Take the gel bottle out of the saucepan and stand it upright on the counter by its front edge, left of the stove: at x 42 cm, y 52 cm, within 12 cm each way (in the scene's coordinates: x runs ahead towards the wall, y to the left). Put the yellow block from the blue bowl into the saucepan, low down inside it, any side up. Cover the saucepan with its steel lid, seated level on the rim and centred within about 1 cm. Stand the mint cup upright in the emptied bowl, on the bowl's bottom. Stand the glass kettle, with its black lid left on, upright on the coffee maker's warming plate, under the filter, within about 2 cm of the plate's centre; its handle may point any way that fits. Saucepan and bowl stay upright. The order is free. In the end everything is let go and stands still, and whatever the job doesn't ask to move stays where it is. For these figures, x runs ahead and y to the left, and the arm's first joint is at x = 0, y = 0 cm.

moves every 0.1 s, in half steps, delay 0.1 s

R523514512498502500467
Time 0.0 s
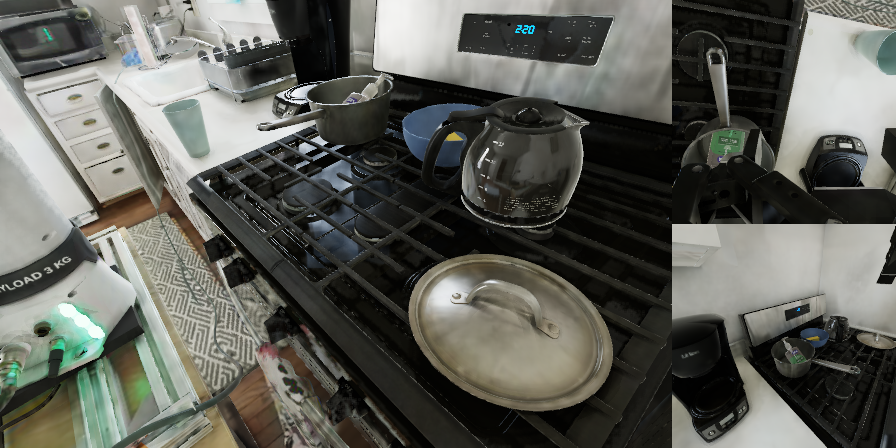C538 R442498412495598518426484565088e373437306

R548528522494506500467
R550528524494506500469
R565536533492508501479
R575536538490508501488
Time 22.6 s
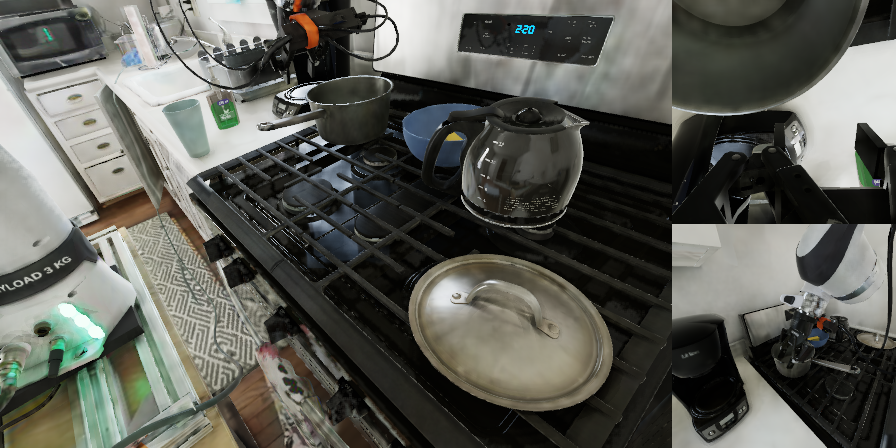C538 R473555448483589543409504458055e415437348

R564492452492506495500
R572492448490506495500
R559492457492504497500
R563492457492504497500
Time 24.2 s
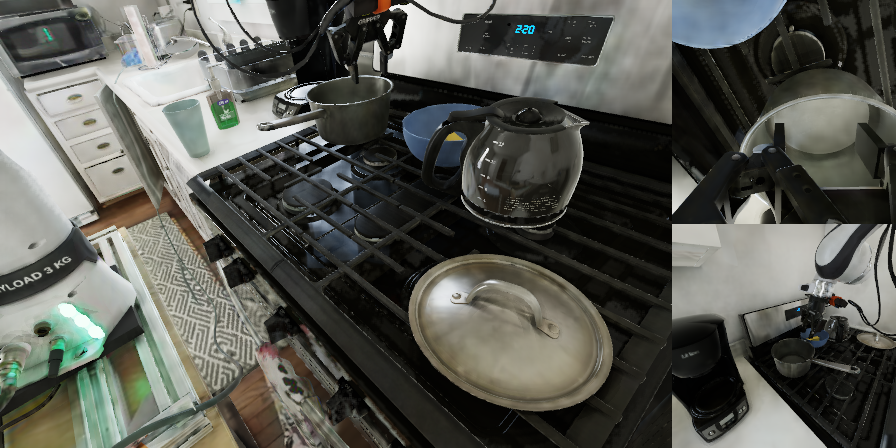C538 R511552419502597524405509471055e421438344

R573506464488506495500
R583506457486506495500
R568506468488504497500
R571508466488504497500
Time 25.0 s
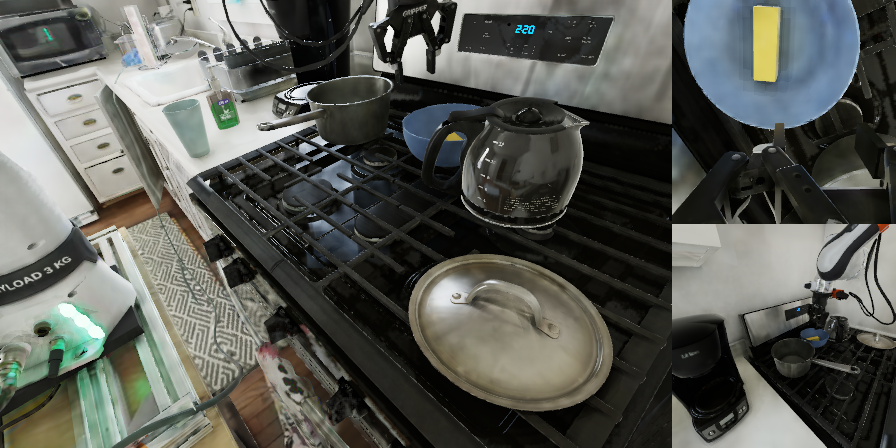C538 R531550405510599510403512477055e427441345

R556518477490504499500
R553520482490502499500
R547520484492502499500
R537526491
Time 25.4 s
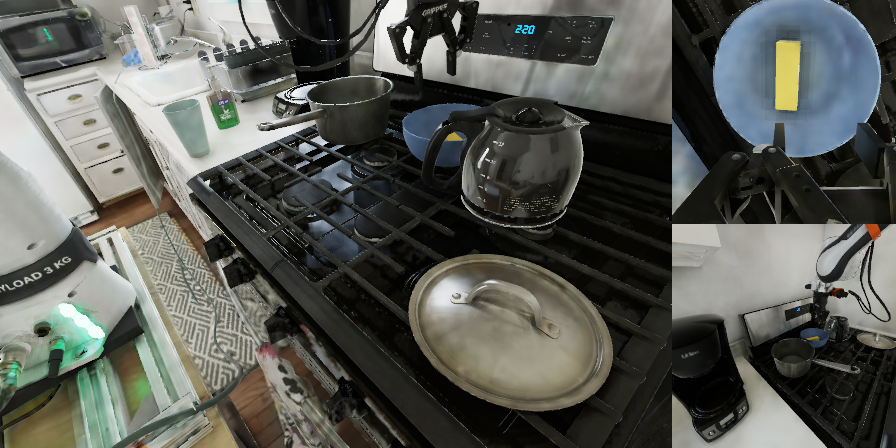C538 R538551400513599505403513479055e431443347

R528530498
R522532502
R520532504
R520530504498498500500
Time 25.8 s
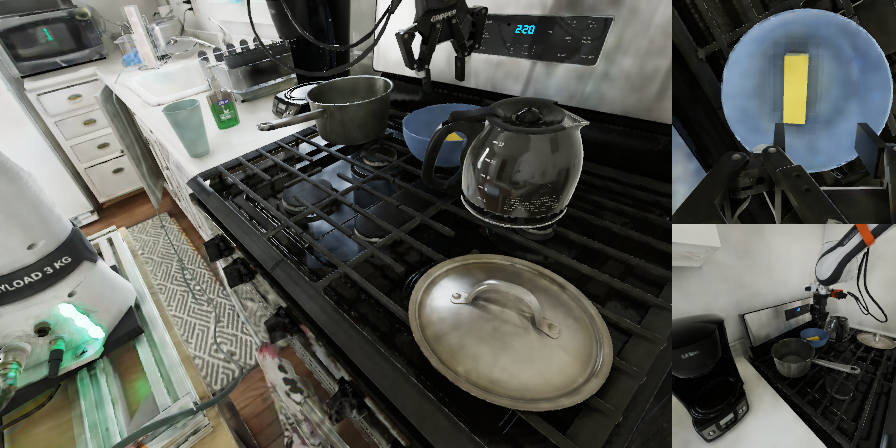C538 R539554399512599503403512479055e432444347

R522530504
R522528504
R520524504
R519518506
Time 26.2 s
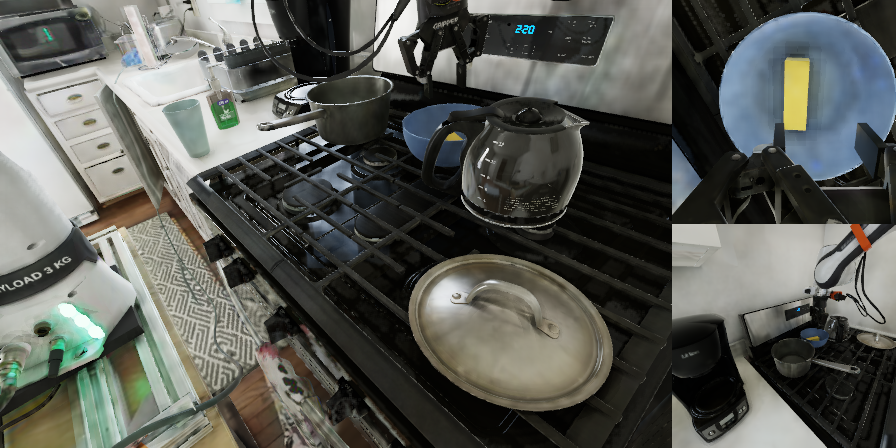C538 R540556399511599502403512479055e434445348

R519514506
R517512509
R517512509
R515514507
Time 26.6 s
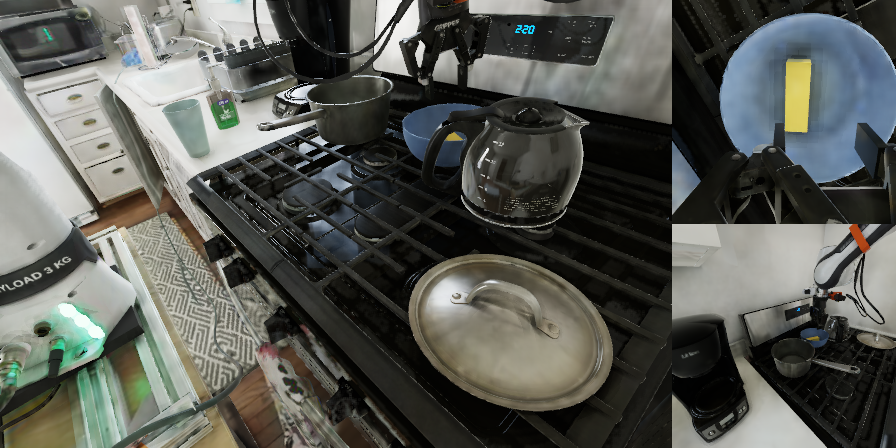C538 R541557399512599502403512479055e435446349

R512512505
R508506503
R504502504
R500496502
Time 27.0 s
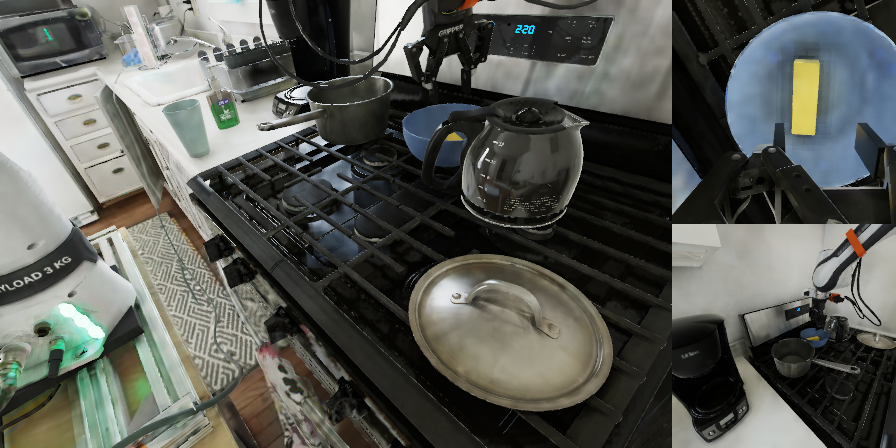C538 R542558399512599502403512479055e436447349

R498496502
R496496500
R494498500
R494498499
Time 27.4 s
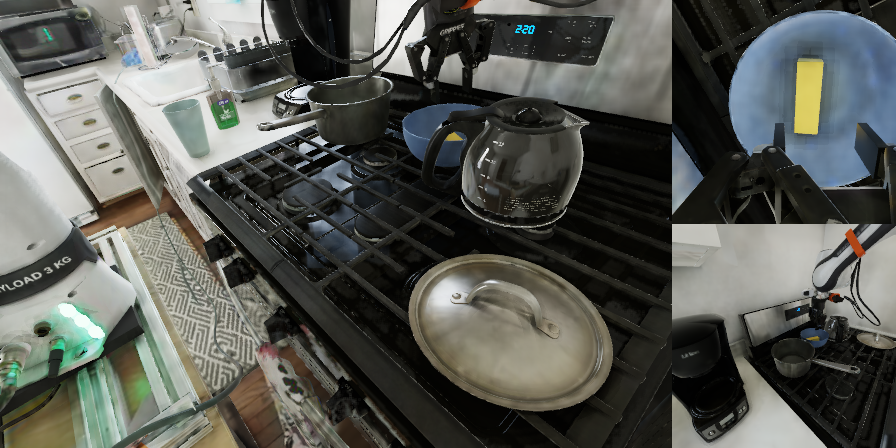C538 R543558400512599503403513478055e436447349

R494498499
R496498498
R496498498
R496498498
R496498498
R496498498
R496498498
R496498498
R496498498
R494498499
R494500499
R494500499
R496500498
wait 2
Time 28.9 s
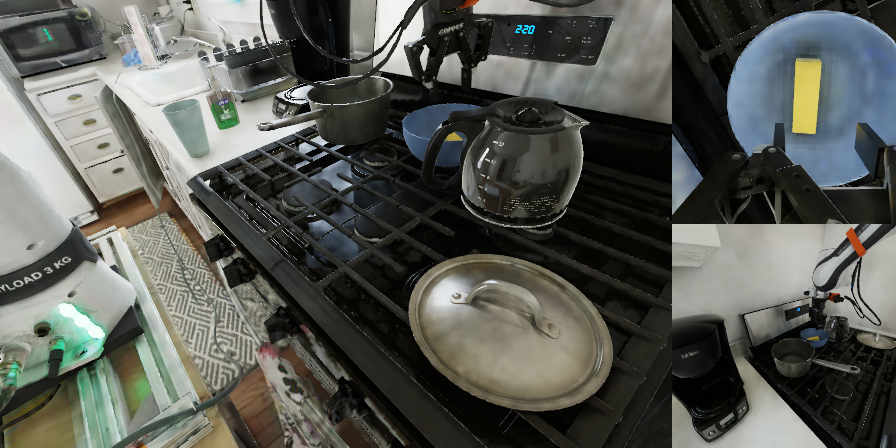C538 R542558400512599503403513478055e436447349

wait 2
R502522500500504500500
R504542500
R508564501500506500500
R514582505500508500500
R521590506500508498500
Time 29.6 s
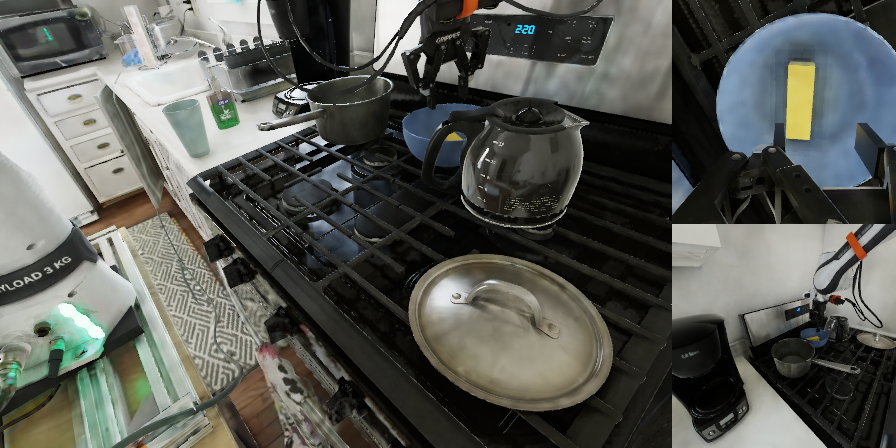C538 R541564399511599502403511479055e438448350

R523588508502508498500
R523576508502508498500
R523562508502506498500
R521550510502506498500
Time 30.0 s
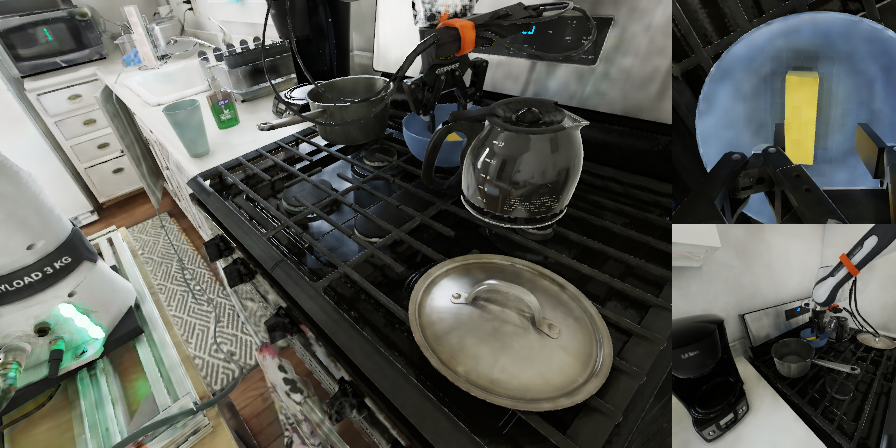C538 R542574398511599502403512479055e441451352

R521542512502506498500
R519536512502506498500
R519530512502506498500
R519530512
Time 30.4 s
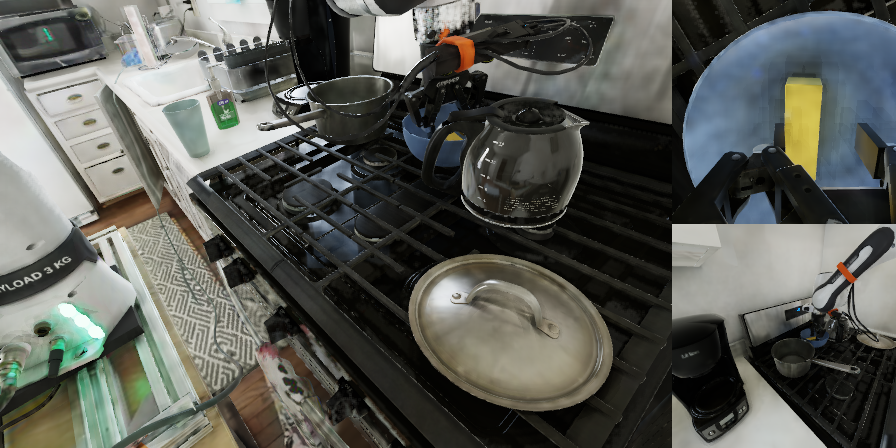C538 R542578398512599502403512480055e443453353

R521530512
R521532512
R521530512
R521526512
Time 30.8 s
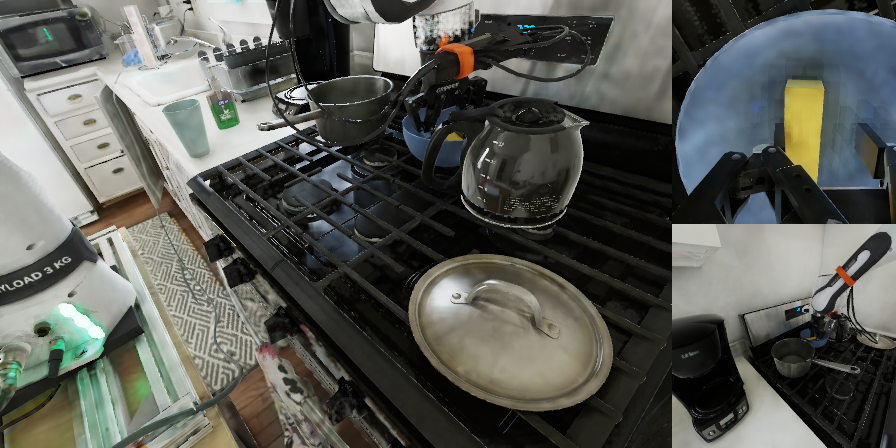C538 R542580398512599502403512480055e444454353

R521520512
R521516512
R521514512
R519512512
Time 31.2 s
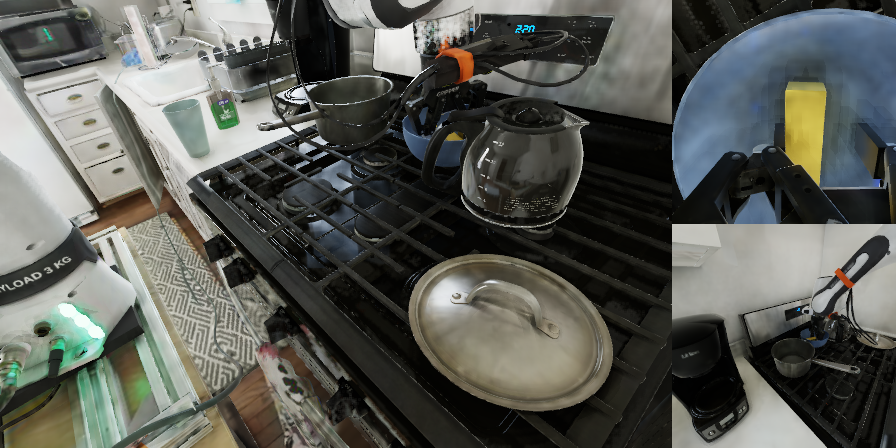C538 R543581399512599502403512481055e445455354

R513510509
R509506507
R502502504
hold
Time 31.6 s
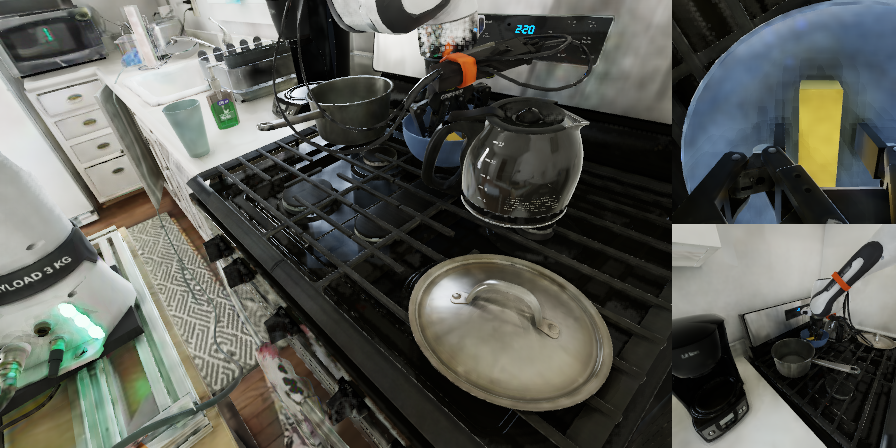C538 R545583400513599502402513482055e446457354

R496496500
R496496500
R496498498
R496498498
R496498498
R496498498
R496498498
R496498498
R496498498
R496498498
R496498498
R496498498
R496498496
R496498496
R496498496
R496498496
R498498496500500500460
R498498498500500500460
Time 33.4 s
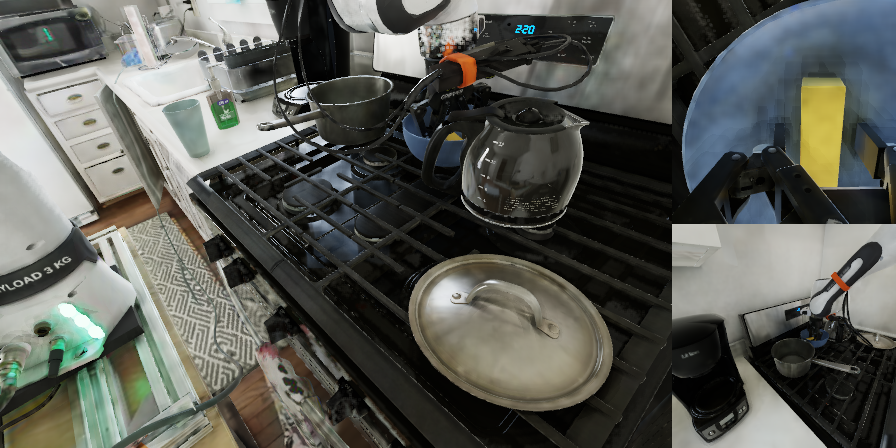C538 R545583400513599502402513482053e446457355

R500498498500500500460
R500498498500500500460
R500500498500500500466
R500500498500500500472
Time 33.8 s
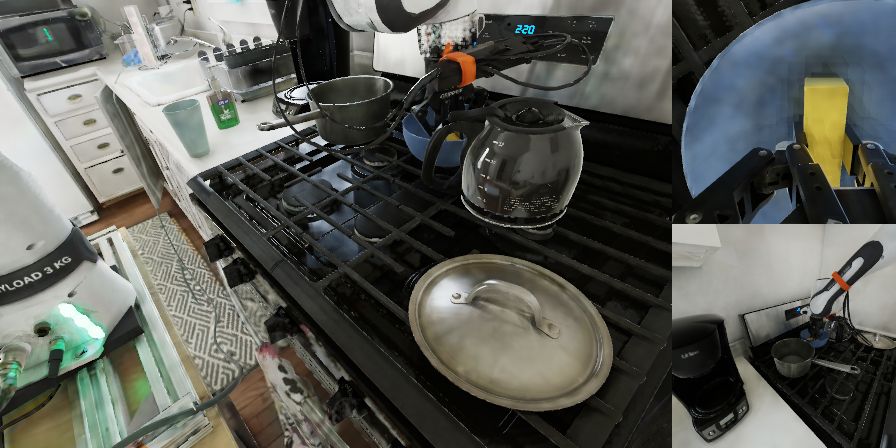C538 R545582400513599503402513482027e446456354

R500502498498500500473
R502502498498500500473
hold
hold
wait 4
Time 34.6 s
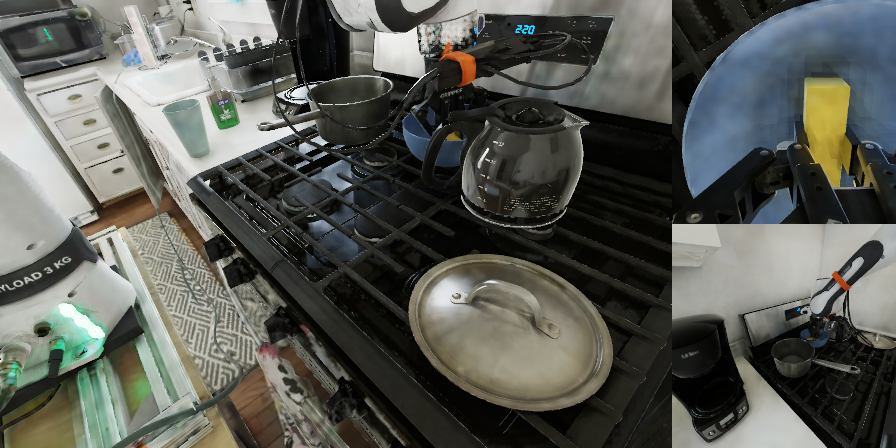C538 R545582400513599502402513482027e445456354

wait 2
R500478500
R500454500
R494422504500504502490
R491396511500506500490
R472384524502518500490
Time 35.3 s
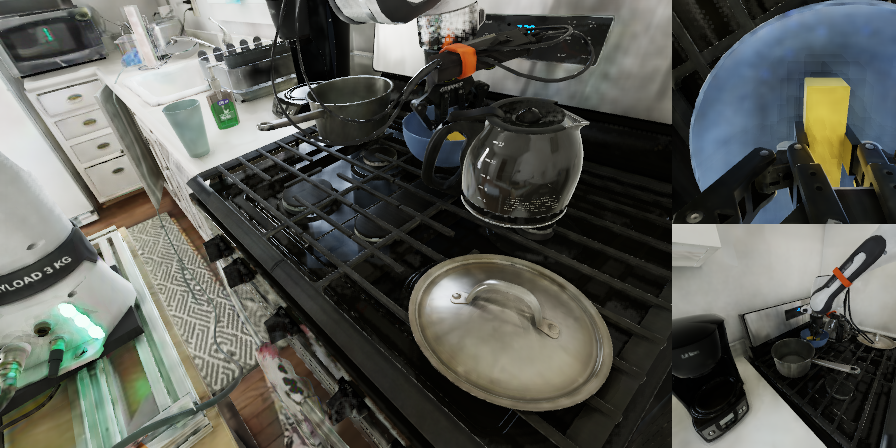C538 R544576400512599502402512483027e443454354

R453386536502526500490
R438406545502530500490
R428426548500532500490
R426440546498532500490
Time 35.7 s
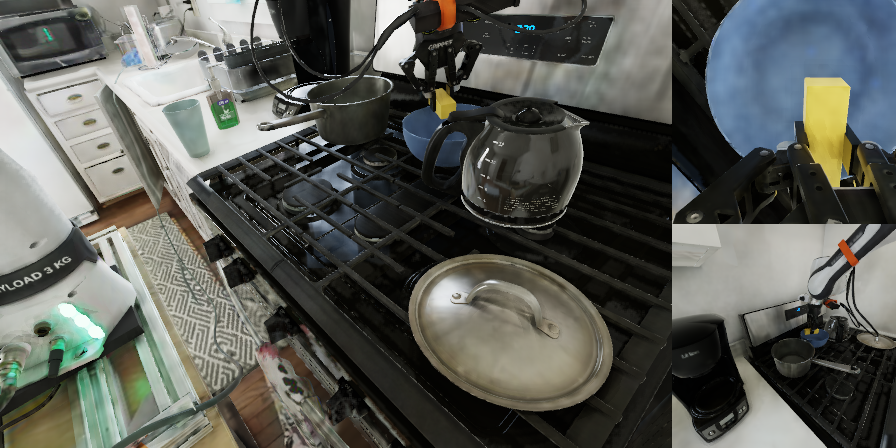C538 R536561409512599502401512500027e435448353

R446462527498524500490
R448466528498522500490
R446468531498522500490
R439464541496524500490
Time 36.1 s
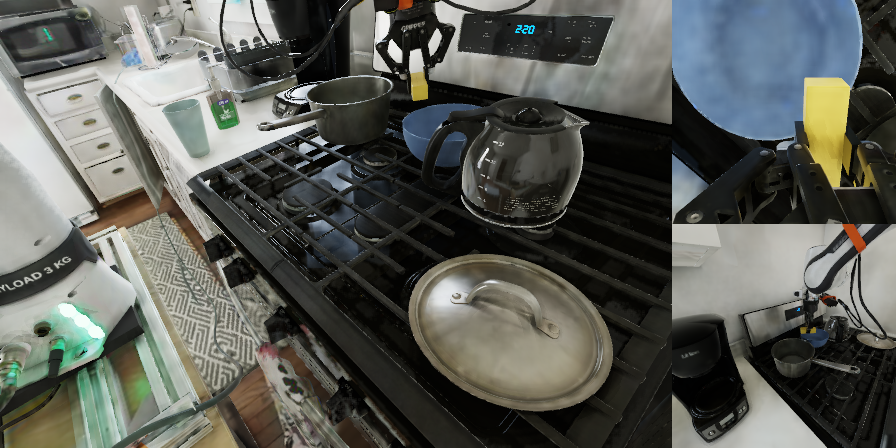C538 R529557414511599500401511511027e430445353

R451470532496518500490
R447472539496518500490
R445478541496520500490
R440480549496524500490
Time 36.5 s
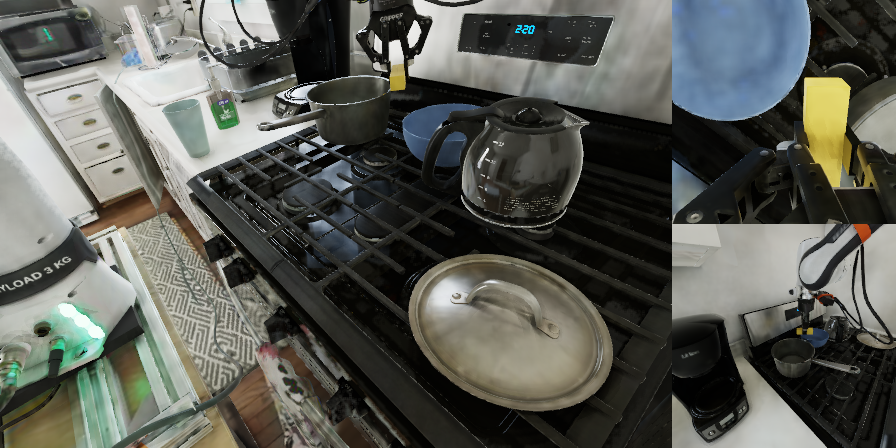C538 R520554422510600498403510522027e427444355

R434492556498524498490
R431502558498526498490
R442506547498522498490
R443524539498522498490
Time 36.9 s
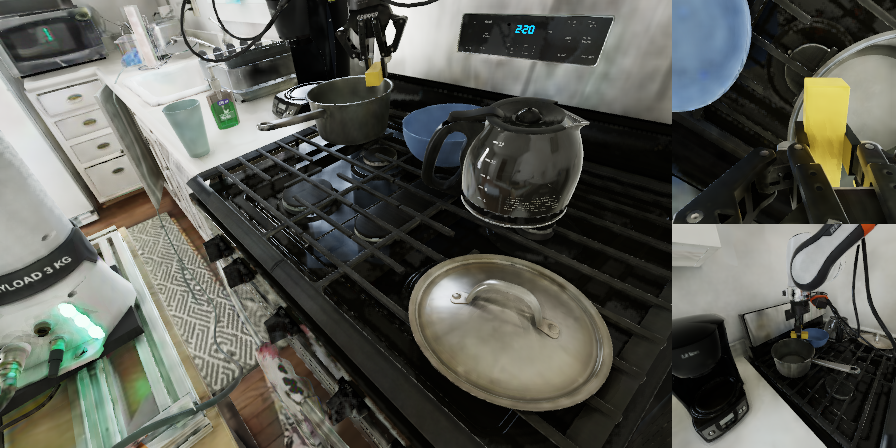C538 R510554431509599496406510533027e424444357

R447538535498522496490
R453546532498520496490
R461562533500516496490
R469576535501514494490
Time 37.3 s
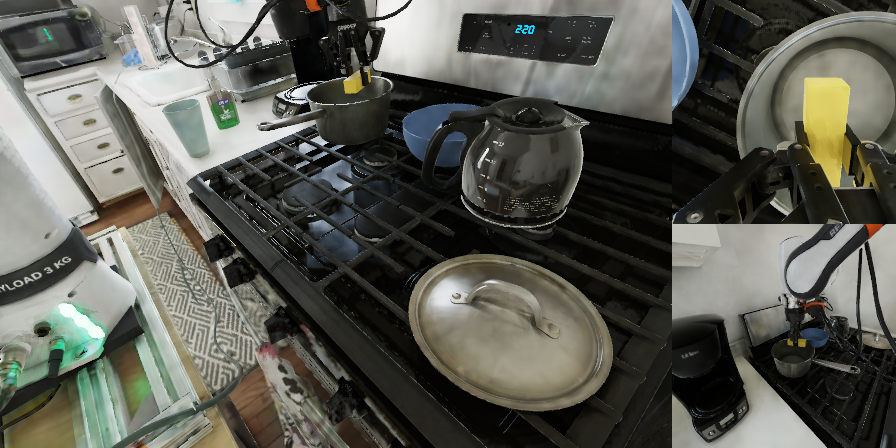C538 R501560435508599493410511543027e423444360

R481574532503512494490
R490576525503508494490
R498570520503504494490
R503562518503502494490
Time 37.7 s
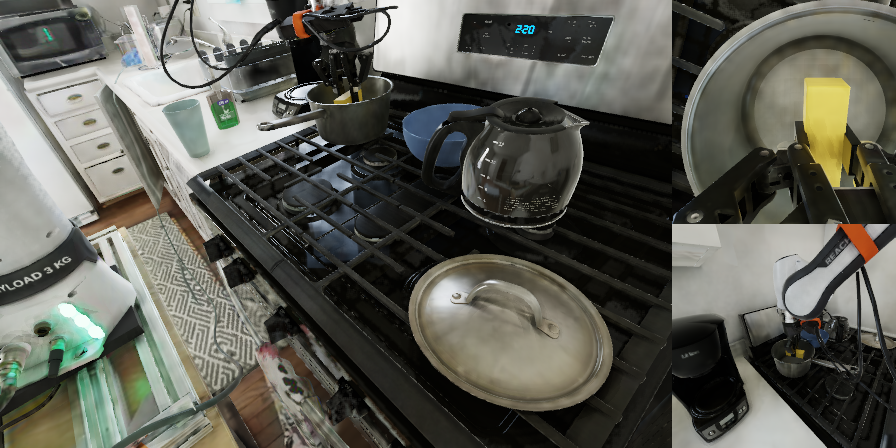C538 R497571437509599492413512548027e424447363

R505546516504500496490
R507538515
R507532515504500496490
R507530515504500496490
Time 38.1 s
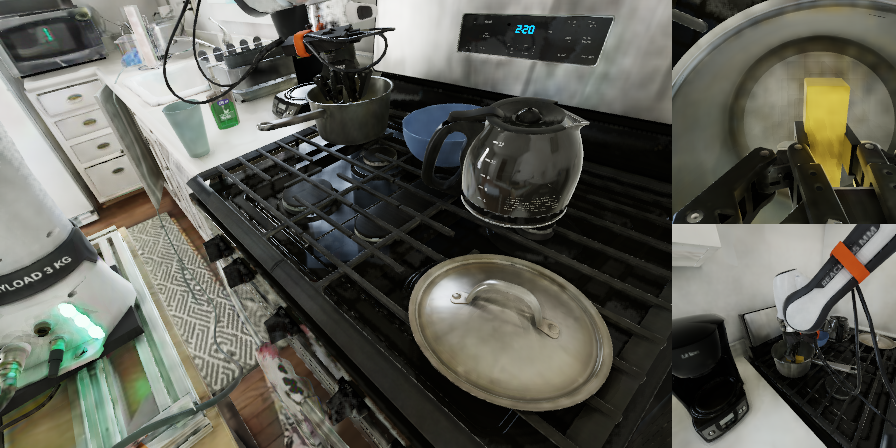C538 R497577437509599492414512549027e426449366

R507524515504498496490
R509524513504498496490
R509522513504498496490
R509522513504498496490
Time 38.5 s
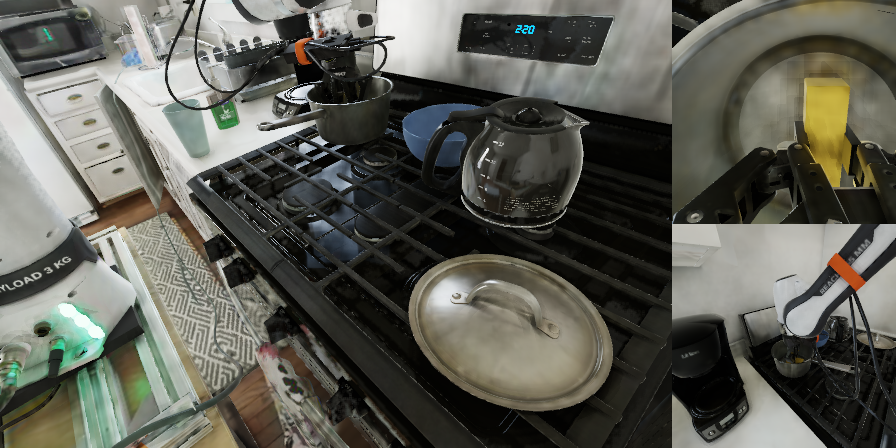C538 R497580437509599492414512549027e427450367

R509524513504498496490
R509522513504498496490
R509516513504498496490
R509510513504498496490
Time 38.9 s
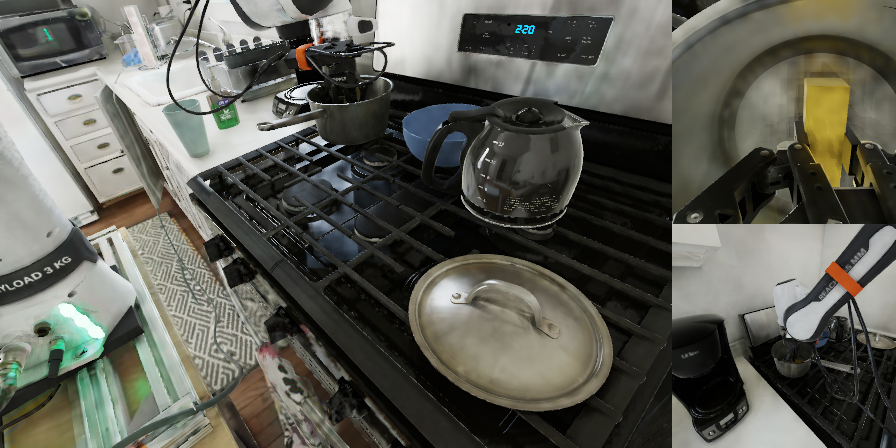C538 R497583437509599491414512549027e427451368

R509506513504498496490
R509504513504498496490
R507504511
R503504508
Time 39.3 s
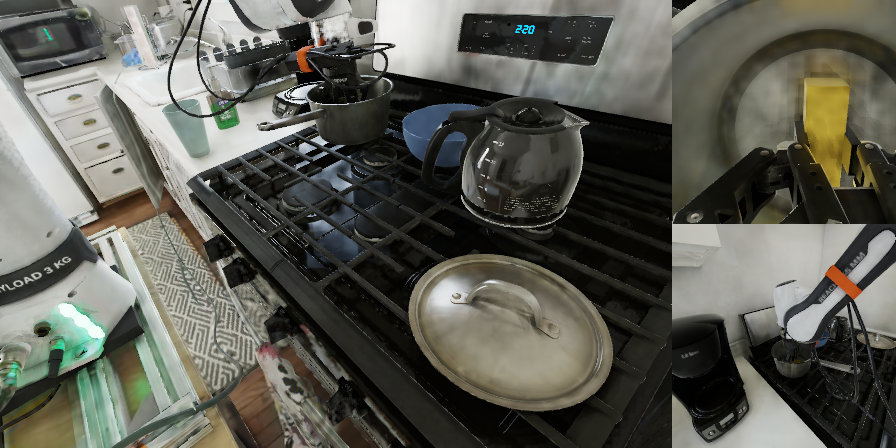C538 R498583438510599493414513549027e427451368

R502504506
R500502504
hold
hold
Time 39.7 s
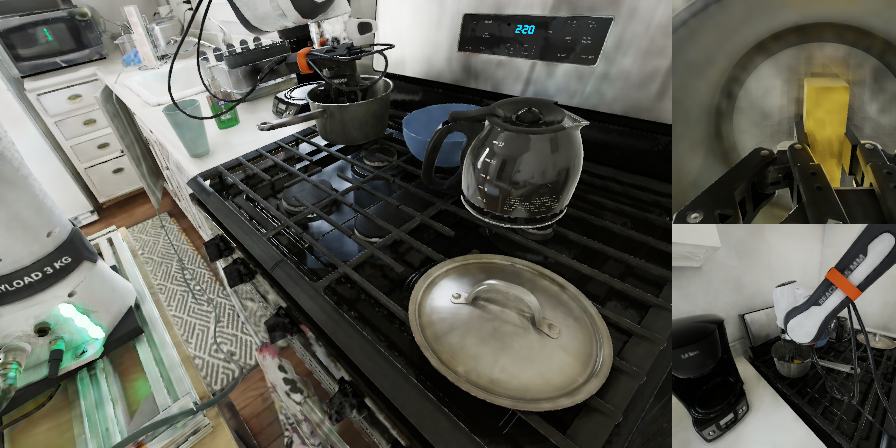C538 R498583439511599493414513549027e428452368

hold
hold
hold
R502502500500500500520
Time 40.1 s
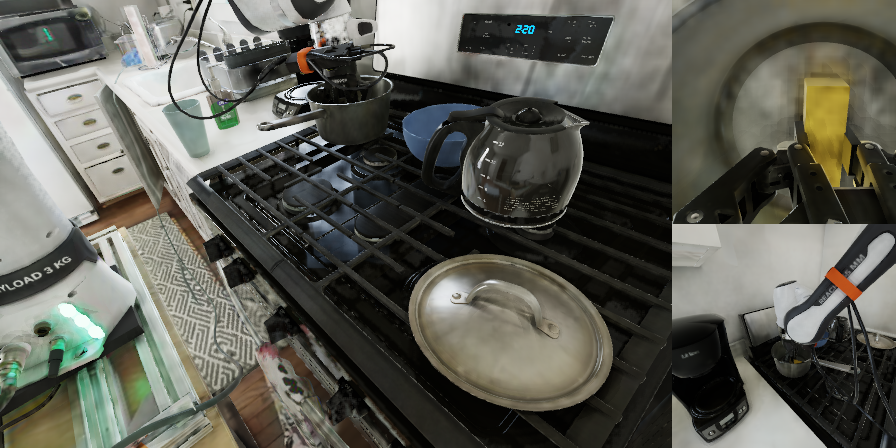C538 R498583439511599493414513549027e428452368

R502502500500500500520
R502502500500500500520
R502500500500500500513
R502498502
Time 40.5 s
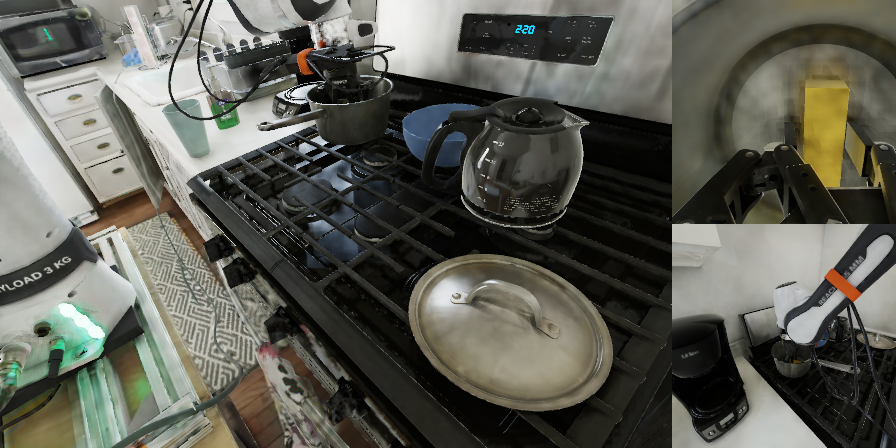C538 R498584439510599493414513549047e428452369

R502496502
R500496502
hold
hold
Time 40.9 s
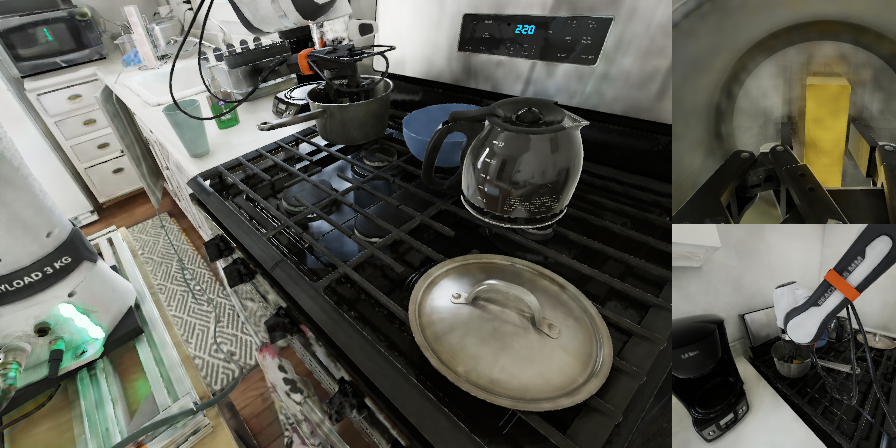C538 R498584439511599493414513549047e428451368

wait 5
R496470498
R494442500
R493412493500504500500
R490390479498508502500
R496380450496516504500
R502380428497526506500
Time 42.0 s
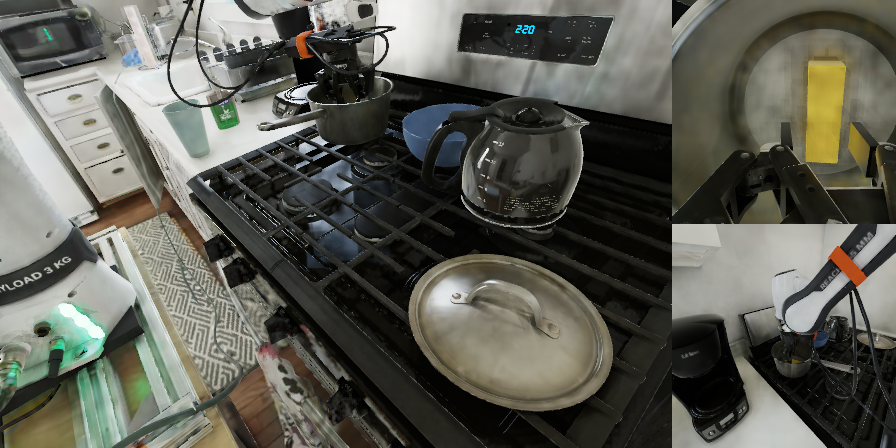C538 R500570438512599494416513552047e425447363

R514388399497536506500
R518400378497542508500
R512422377499542510500
R502442383501540510500
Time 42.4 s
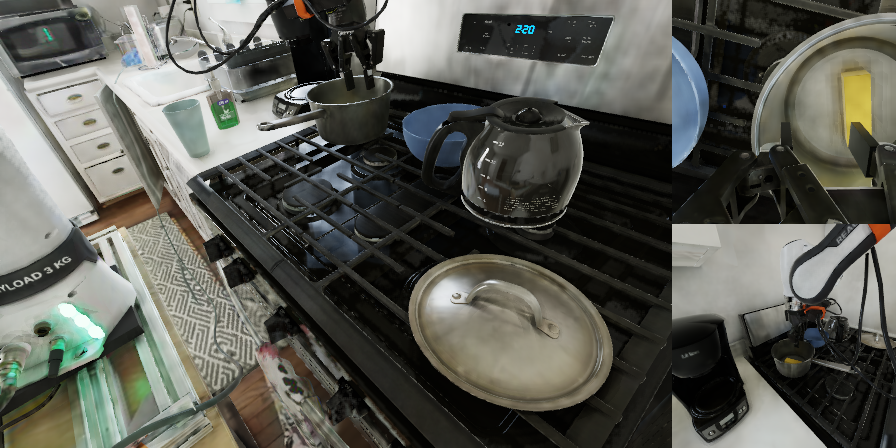C538 R506556426510599490425514565047e422442356

R497454394503538510500
R484472427503528510500
R484478427503526510500
R486482423503530510500
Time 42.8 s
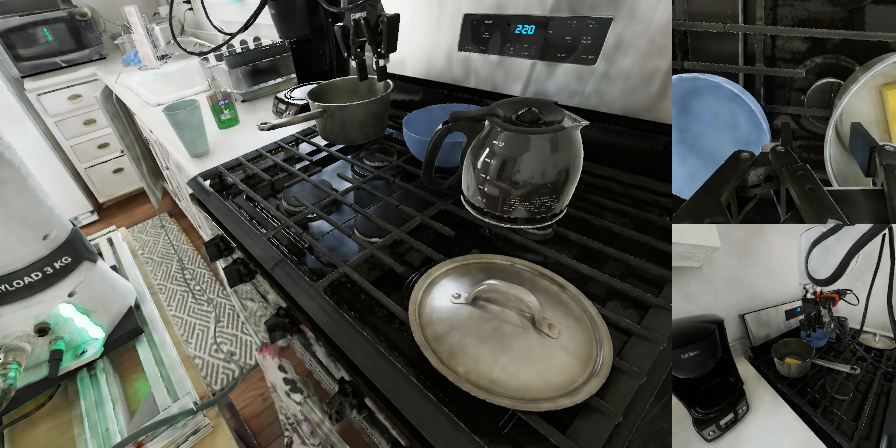C538 R510551413508599489436513575047e420439350

R491480410503534510500
R486484429503526510500
R488486425505526508500
R487490421505528508500
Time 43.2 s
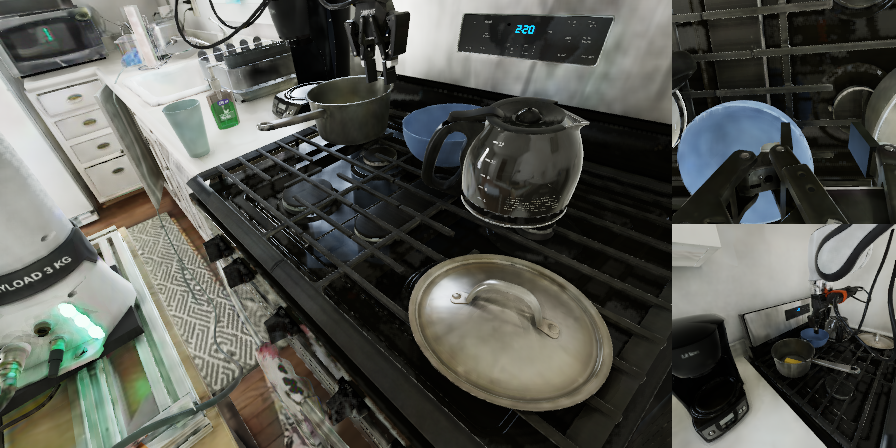C538 R513549402505599489446512583047e419438346

R489492411505534508500
R484492431507526507500
R486494429507526507500
R486496427507528507500
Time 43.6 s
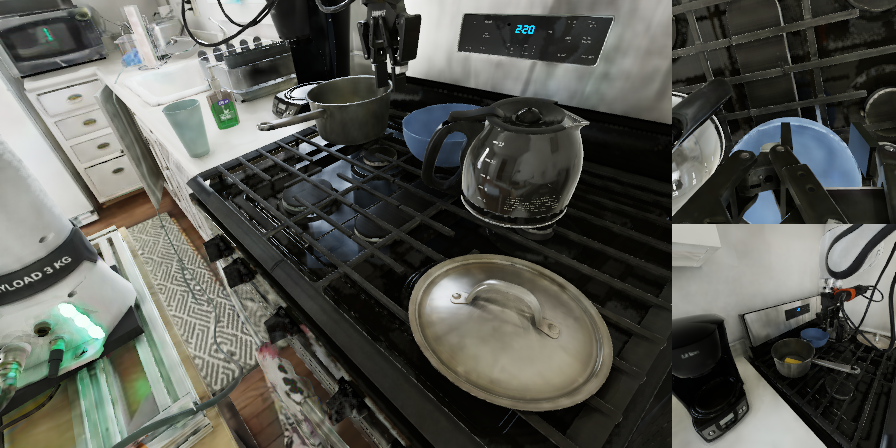C538 R516549389503599489459512590047e418437342

R489500415507532507500
R487500435507526507500
R488500433508526505500
R488502431508528505500
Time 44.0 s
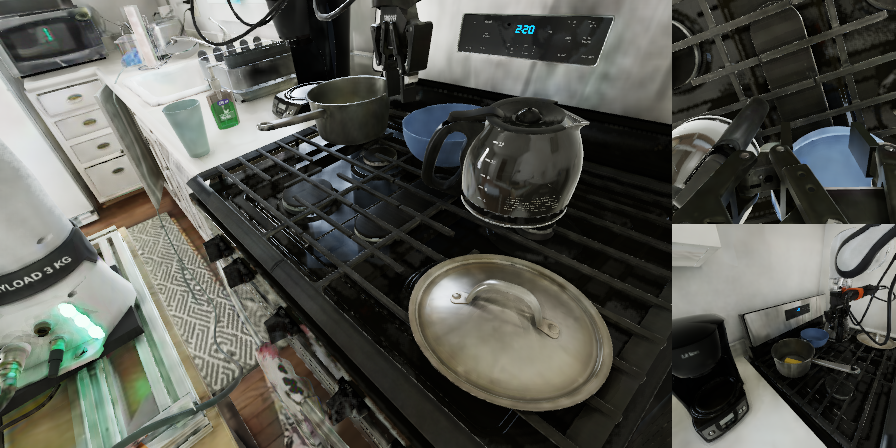C538 R518550378500599489471511595047e418436339

R491504420510532505500
R489502441508526503500
R493502438510526501500
R495504436510528501500
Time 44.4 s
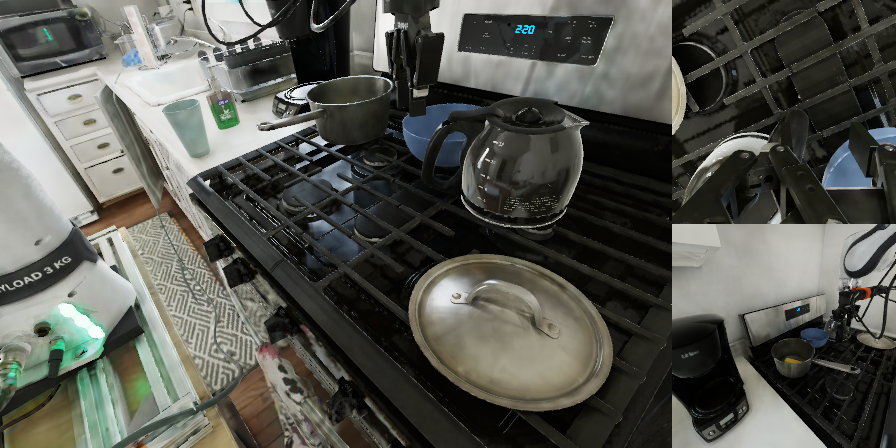C538 R520551366498599490483510598047e418436337

R500506426510532501500
R495504444510524499500
R499504442510526499500
R499506440510528499500
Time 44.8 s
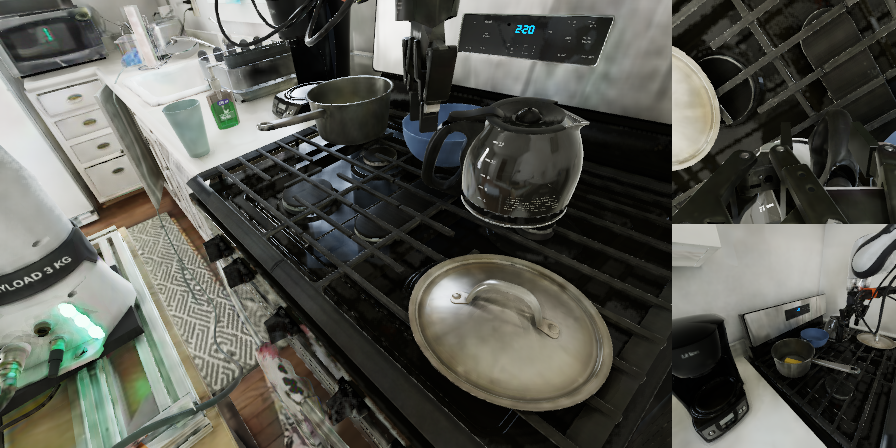C538 R522552355497600491496509600047e419436334

R502506428510532499500
R499504446510526499500
R501504444510526497500
R503502440510528497500
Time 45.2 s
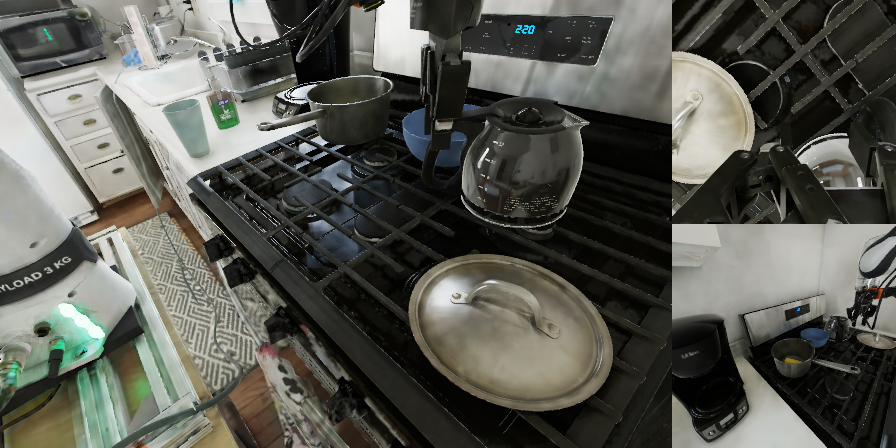C538 R524552345497600493507508599047e419436333

R506504429510532497500
R504502448510526497500
R505502443508528497500
R509502441508530497500
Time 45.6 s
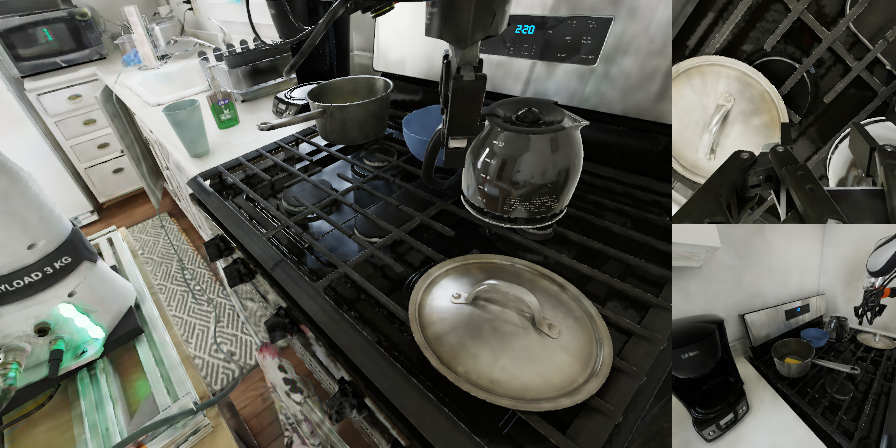C538 R526552334497600495520506598047e420436331

R512500429508532497500
R512502447508526497500
R515500441508526497500
R521498438506530498500
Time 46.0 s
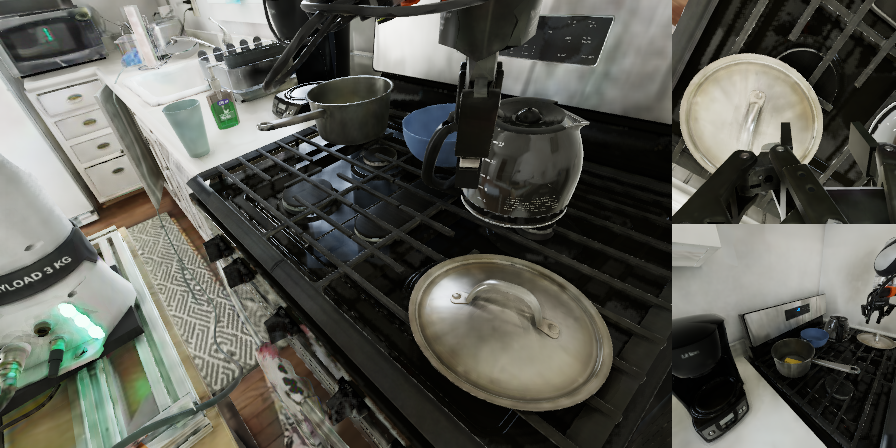C538 R527552322498600497534504594047e420436329

R526496430506532498500
R524498446504526498500
R522500450504524498500
R519502460504522500500
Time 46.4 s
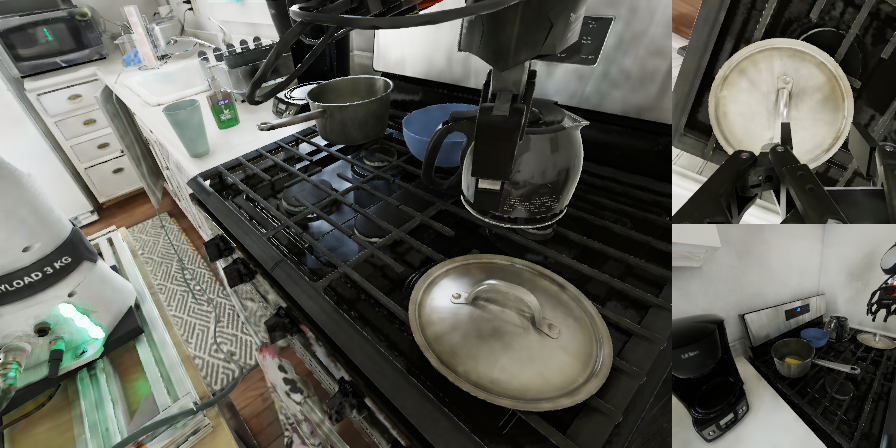C538 R530551312499600497546503589047e422436328

R519504462506520500500
R517504466504518500500
R514504477504514500500
R513510487504510500500
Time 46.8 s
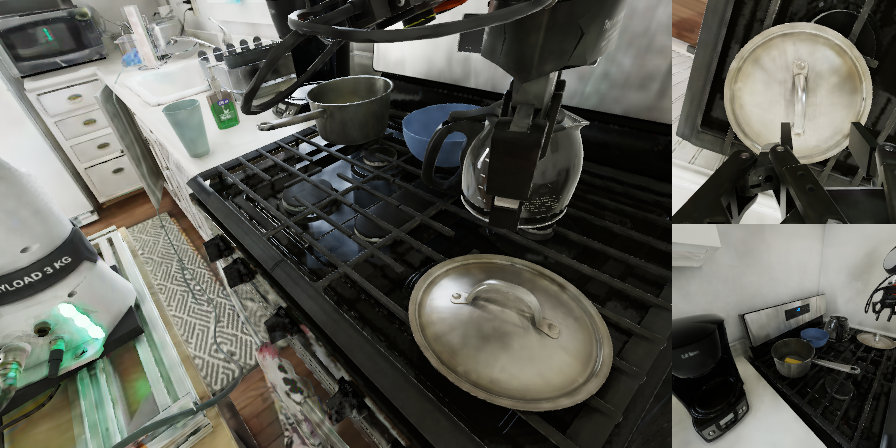C538 R531551306499600497552503585047e423437327

R509514493504508500500
R510518495504508500500
R510520495504508500500
R511520493504508498500
